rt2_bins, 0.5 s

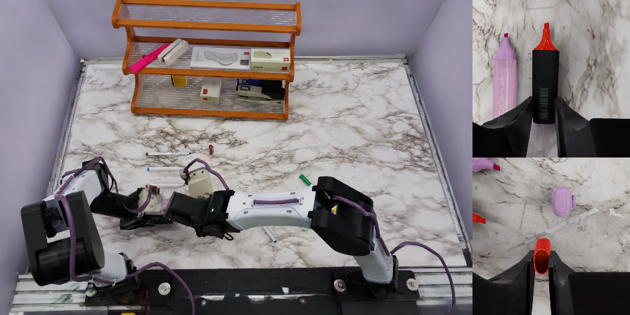R 165 118 36, 49 21 -85, 36 -93 -2, 15. L 178 258 36, 4 -73 -68, -100 -3 -3, 25. Camera -159 46 962, 49 -1 -87, -2 -100 0

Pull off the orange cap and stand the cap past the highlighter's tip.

0 128 128 119 128 128 129 255 128 128 123 128 128 128 255
